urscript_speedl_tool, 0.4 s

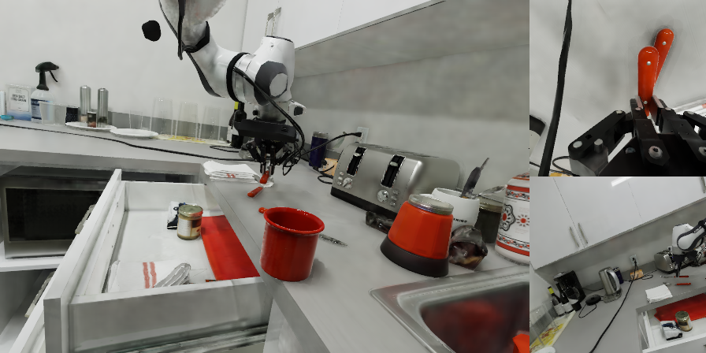R 32 156 740, 9 94 32, -98 2 21, 15. Camera 222, 4 23 97, 99 -16 0

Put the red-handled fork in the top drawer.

speedl(in_tool([-0.003, -0.002, -0.005, 0.00, 0.00, 0.01]), a=5)
rq_move(254)
